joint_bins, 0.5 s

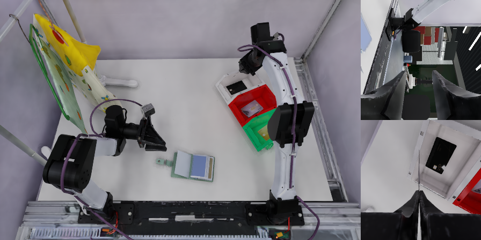R joints 7 132 134 -61 4 56, 545 -222 159, 52 0 -85, -66 -64 -40, 0. L joints -10 94 30 49 87 -74, 209 92 162, -13 -99 -1, 0 -1 100, 39. Camera -134 2 972, 48 3 -88, 1 -100 -3

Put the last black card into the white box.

127 124 85 166 128 127 0 128 128 128 128 128 128 119
